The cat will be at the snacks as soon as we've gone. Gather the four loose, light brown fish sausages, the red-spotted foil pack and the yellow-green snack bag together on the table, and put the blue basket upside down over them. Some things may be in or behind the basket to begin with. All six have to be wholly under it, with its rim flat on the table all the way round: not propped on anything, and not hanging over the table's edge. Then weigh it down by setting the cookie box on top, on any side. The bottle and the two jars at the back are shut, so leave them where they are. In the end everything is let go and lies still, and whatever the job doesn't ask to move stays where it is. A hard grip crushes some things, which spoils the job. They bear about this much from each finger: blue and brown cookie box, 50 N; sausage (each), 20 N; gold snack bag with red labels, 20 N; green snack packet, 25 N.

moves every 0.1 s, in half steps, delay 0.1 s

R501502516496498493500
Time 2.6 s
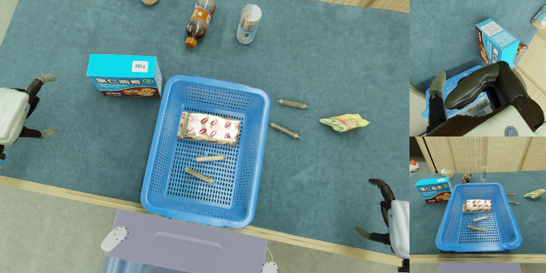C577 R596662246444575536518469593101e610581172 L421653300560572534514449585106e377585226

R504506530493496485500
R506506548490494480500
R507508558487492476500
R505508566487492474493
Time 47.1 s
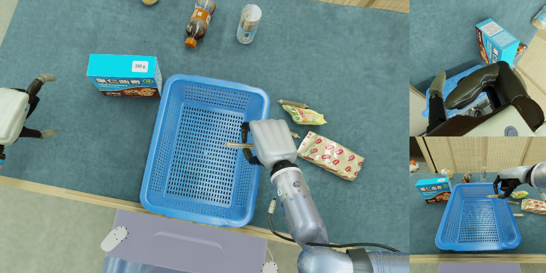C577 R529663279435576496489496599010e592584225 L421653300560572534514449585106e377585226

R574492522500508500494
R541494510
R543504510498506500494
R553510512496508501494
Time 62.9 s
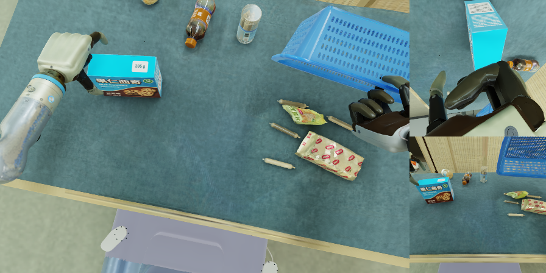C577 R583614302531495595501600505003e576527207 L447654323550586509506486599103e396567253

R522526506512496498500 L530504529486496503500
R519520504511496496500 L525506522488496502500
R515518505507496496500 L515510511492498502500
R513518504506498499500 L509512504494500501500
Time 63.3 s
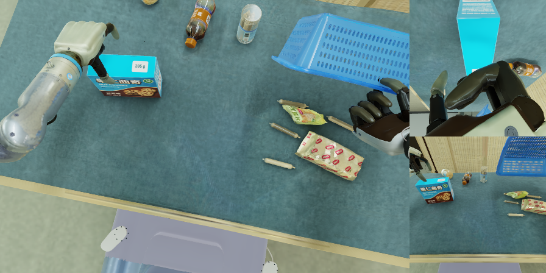C577 R585619303525486596503599514003e583533207 L452655329548588503504495600099e404563259

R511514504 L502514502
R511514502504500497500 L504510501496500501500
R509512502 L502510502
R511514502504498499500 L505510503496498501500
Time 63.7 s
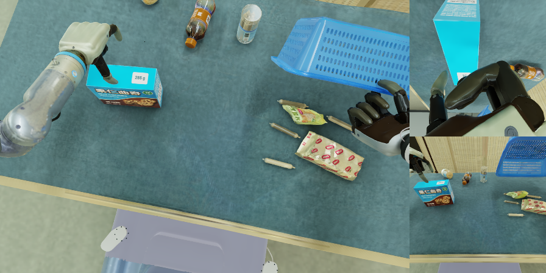C577 R586622303523483596503599517003e587536207 L453657329548588500503498600099e406564260

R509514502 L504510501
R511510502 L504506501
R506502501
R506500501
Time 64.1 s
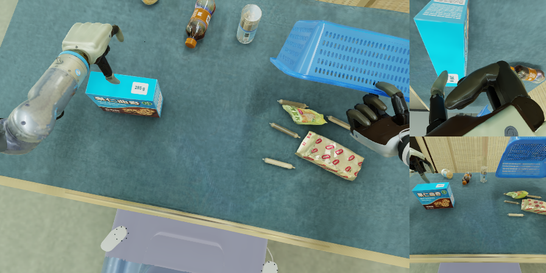C577 R586624303522482596503598518003e590539207 L454658330548588499502499600099e407564261

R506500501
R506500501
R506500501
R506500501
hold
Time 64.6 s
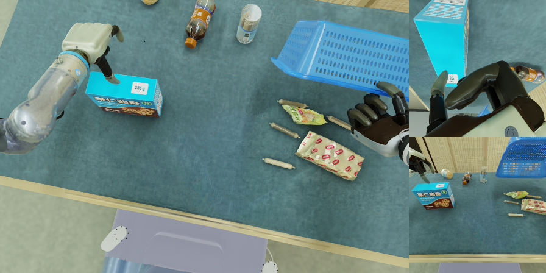C577 R587624303522482596503598518003e590539207 L454659330547588499502500600099e407564261

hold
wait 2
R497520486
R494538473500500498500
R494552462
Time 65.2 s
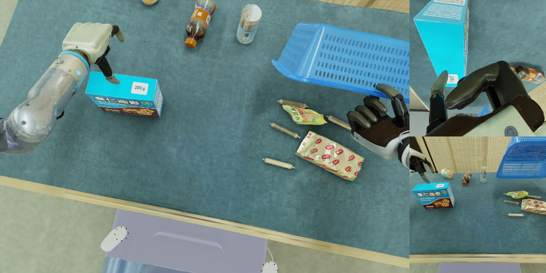C577 R586626302521481596504598518003e592541206 L454659330547588499502500600099e407564261

R494554462500502498500
R497538474
R498536480
R496546478
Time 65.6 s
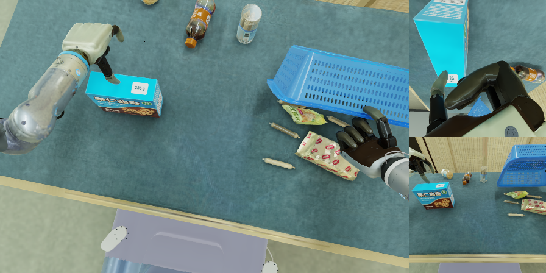C577 R585636295521481596506598518003e599548202 L454659330547588499502500600099e407564261

R494544483500500500514
R497528496500500500506
R498506500500500500518
R498498492498500502519
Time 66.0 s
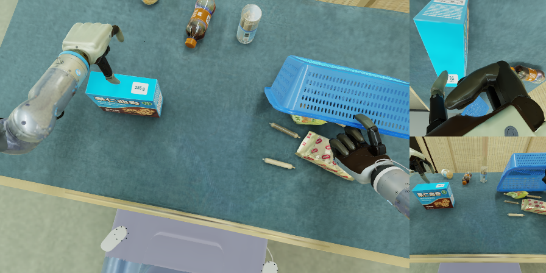C577 R585643293521481596506598518007e603555200 L454659330547588499502500600099e407564261

R498490488498500502532
R495488487498500502526
R495488485498500502534
R495488485496500503526
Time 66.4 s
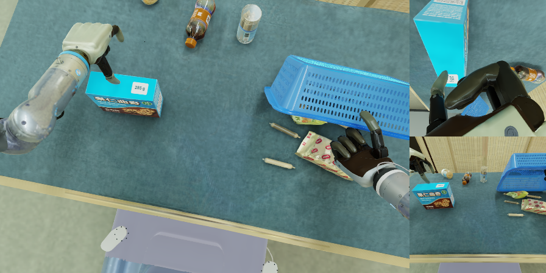C577 R584641291521482596505598518043e603553199 L454659330547588499502500600099e407564261

R496488489496502503535
R496486491498500502526
R495502485495500503526
R494516479491500504518
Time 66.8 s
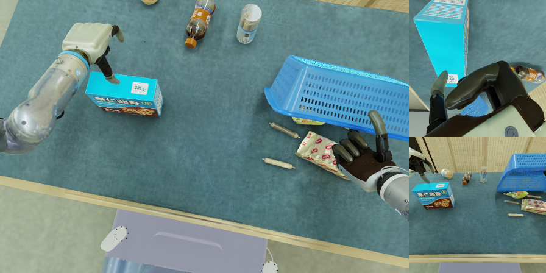C577 R584638289521484596504599516084e601549198 L454659330547588499502500600099e407564261

R488538470489500504509
R489554464487500505500
R493540473490500502500
R495538475494500501500
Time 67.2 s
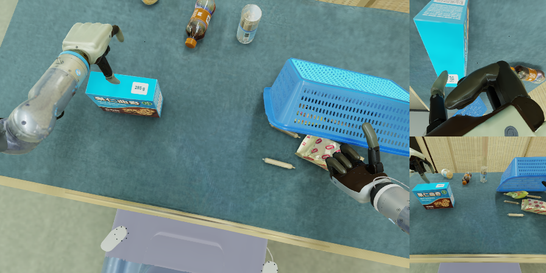C577 R582646283522492597502600508094e601550199 L454659330547588499502500600099e407564261

R491552467492500502500
R492544471493500504500
R493542477
R493556473496500501500
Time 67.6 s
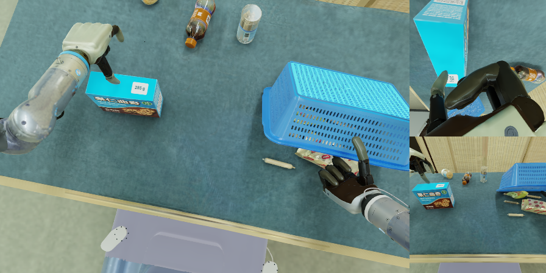C577 R581654277521496598501600504094e604556198 L454659330547588499502500600099e407564261

R493544477
R494540483
R494552479496500501500
R495562475494502501500
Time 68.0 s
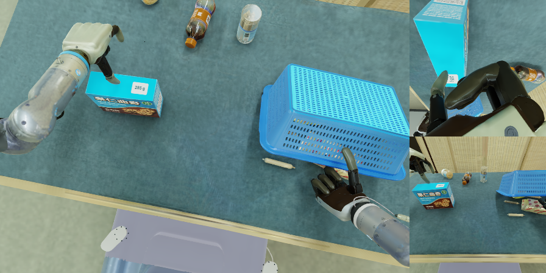C577 R580664273522498598500600502094e607565196 L454659330547588499502500600099e407564261

R496558478496500501500
R494550479494500501500
R492544479495500503500
R494532479487500505500
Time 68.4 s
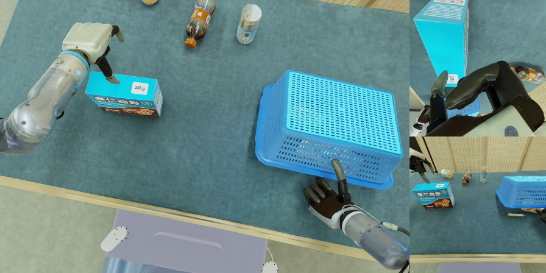C577 R579676268522502598500600498094e608573196 L454659330547588499502500600099e407564261

R494524479480500504500
R493514483473500506500
R492512479467500509500
R494508479465498509500
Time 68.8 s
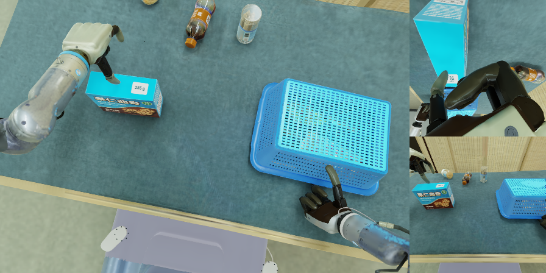C577 R578681264522519596496598481095e603568208 L454659330547588499502500600099e407564261

R493510477463498509500
R490506469465498507500
R486500462467496507500e427486562
R484488452471496508500e442482538 L501500485498502500500
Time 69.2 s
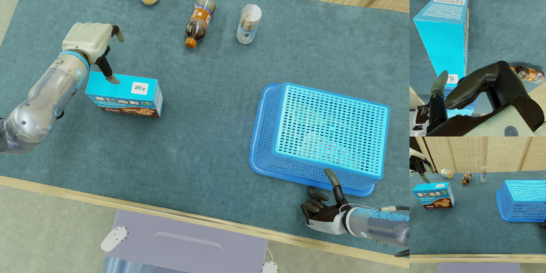C577 R577682259521544588490590457095e587559226 L454659330547588499502500600099e407564260

R485476446473498507500 L502500469498506500500
R489464453476500505500 L501500463500508502500
R491456467480498504500 L498500468
R494458479485498505500 L501500473500504500500
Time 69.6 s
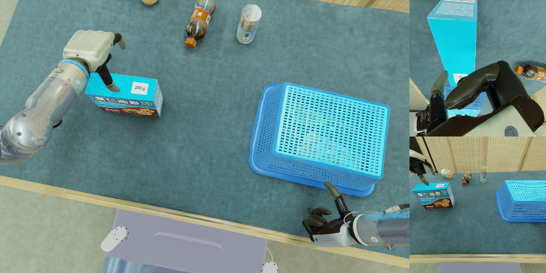C577 R575677249518560578487580442095e578554231 L455659324547588497507500600099e406564260

R494466481488500502500 L500500480
R497478486492500502500 L497500486
R498482488492500502500 L498498488500502500500
R500484490492500502500 L496498489
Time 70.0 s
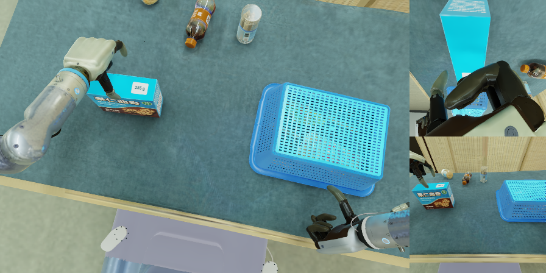C577 R574671246516566573486575436095e574550231 L455659320546588495509500600099e405563259

R496484493494500501500 L496500489
R498486492 L498500490
R498488492496500501500 L498500492502502500500
R498488492494500501500 L498500492
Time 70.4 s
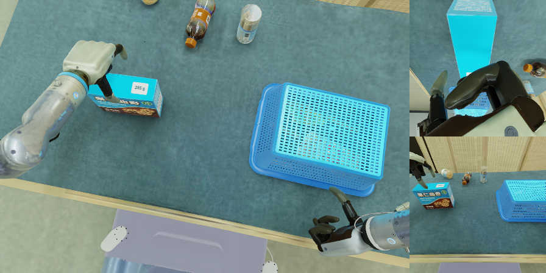C577 R574668245516568571485573433095e573548231 L455659318546589495511500599099e404563258

R499488494 L496500491
R498490492496500501500 L498500492
R499496494 L497500496
hold
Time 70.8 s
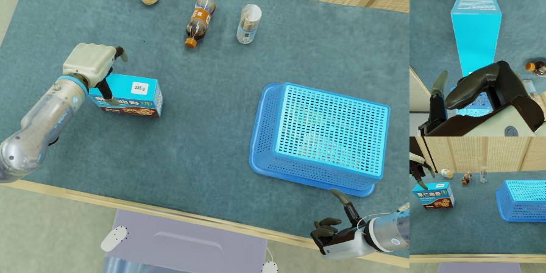C577 R573666244515570569485571431095e572547231 L455659317546588495511500599098e403564258

hold
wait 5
L500520500
L500540500
L500548498
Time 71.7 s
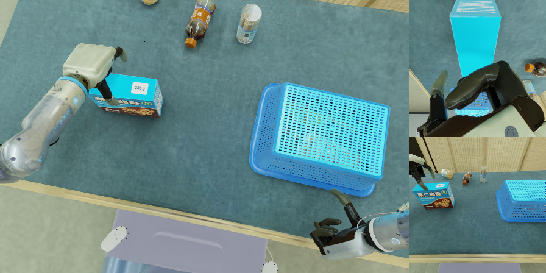C577 R573666244516571569485571431095e572547231 L455661317546588496511499599098e403566258

L500544500
L500524500500500500460
L500508498498500500460
L500500502500500500482
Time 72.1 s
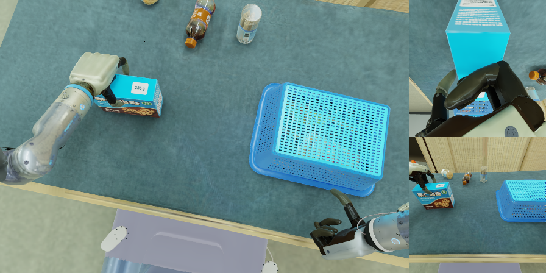C577 R573666244516571569485571431095e572547231 L455668316546588495511500599064e403572259

hold
hold
hold
hold
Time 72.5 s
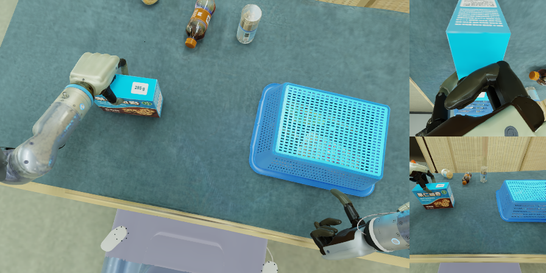C577 R573666244516571569485571431095e572547231 L455668316546588495511500599054e403572259

hold
L500500502500500500460
L500500502500500500460
L500500500500500500460
L502500500500500500460
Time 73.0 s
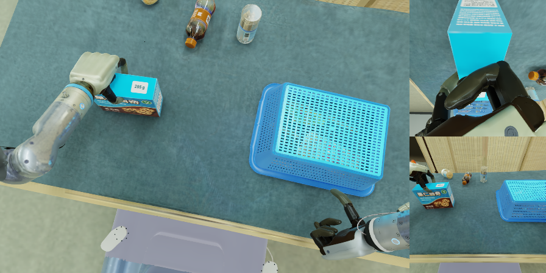C577 R573666244516571569485571431095e572547231 L455668316546588495511500599052e403572259

L502500500500500500460
L500482500
L500464500
L500428502
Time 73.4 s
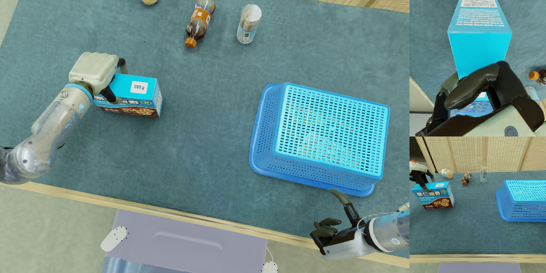C577 R573666244516571569485571431095e572547231 L455666316546588495511500599052e403569259

L502402502
L505432503
L505476503
L501502496
